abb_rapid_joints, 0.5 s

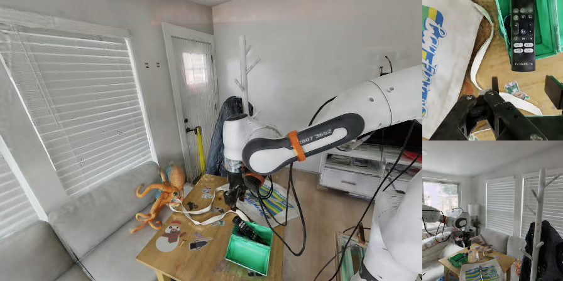R joints -3 -16 16 -130 2 116 19, 463 105 141, 4 -3 -100, 14 99 -2, 58. Camera 242 572 604, 52 -78 -35, -85 -53 -9
MoveAbsJ [-3.1,-16.3,15.6,-129.8,2.2,116.2,19.3], vmax, fine, tool0;
g_MoveTo 57.9;

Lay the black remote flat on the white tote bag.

MoveAbsJ [-3.0,-14.9,15.8,-128.3,4.2,114.4,18.9], vmax, fine, tool0;
g_MoveTo 58.3;
